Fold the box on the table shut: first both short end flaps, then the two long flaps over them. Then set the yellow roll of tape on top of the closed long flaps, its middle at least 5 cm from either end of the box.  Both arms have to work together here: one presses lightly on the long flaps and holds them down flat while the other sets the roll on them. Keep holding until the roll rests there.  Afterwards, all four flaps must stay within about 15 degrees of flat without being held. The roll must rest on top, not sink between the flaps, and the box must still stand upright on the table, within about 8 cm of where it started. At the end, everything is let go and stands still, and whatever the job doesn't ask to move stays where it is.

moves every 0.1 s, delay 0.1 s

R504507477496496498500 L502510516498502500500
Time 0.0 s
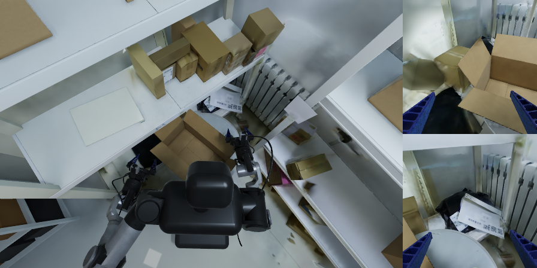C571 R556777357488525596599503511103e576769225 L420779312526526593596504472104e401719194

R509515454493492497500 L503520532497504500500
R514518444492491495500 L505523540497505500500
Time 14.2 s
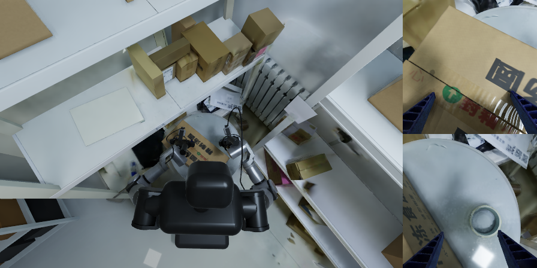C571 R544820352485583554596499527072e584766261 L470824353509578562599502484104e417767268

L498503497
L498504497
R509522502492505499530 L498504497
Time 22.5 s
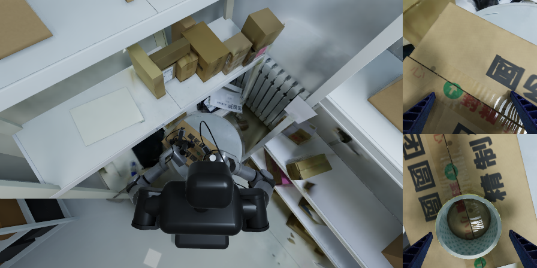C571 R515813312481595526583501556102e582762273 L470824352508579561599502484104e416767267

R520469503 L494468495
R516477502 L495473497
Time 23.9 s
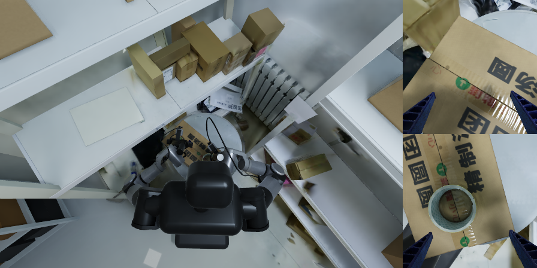C571 R523802312481595527582500557102e592752279 L467812349508579561599502485104e413765267

hold
hold
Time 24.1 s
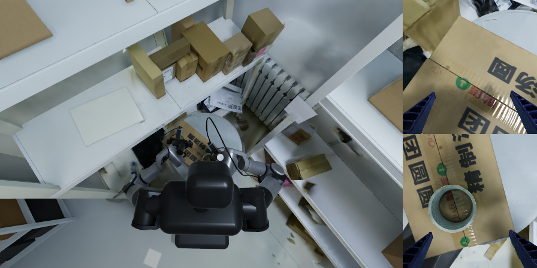C571 R523802312481594527582500557102e592752279 L467812349508579561599502485104e413765267

hold
hold
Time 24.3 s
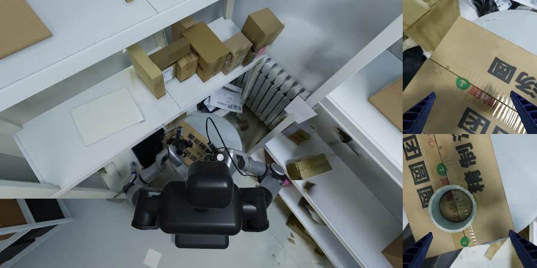C571 R523802312481594527582500557102e592752279 L467812349508579561599502485104e413765267

done
